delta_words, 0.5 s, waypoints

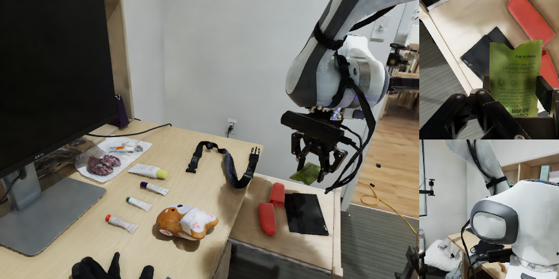R 286 417 633, -2 100 1, -68 -1 73, 54. Camera 519, 2 46 89, 100 -5 0

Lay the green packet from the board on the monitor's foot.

R left 215 up 25 near 63 tipaway 3 ccw 10 tipleft 6 close 40
